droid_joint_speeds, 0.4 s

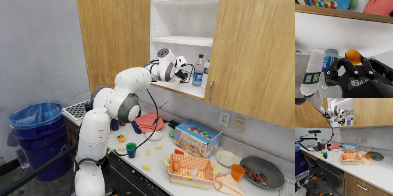R joints -6 14 32 -84 -12 147 5, 751 292 559, 71 29 -64, -39 92 -2, 48. Camera -51 -567 938, 47 78 -42, 86 -52 0

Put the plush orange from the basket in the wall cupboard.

[0.02, 0.06, -0.01, 0.00, -0.04, 0.04, 0.02, 0.90]
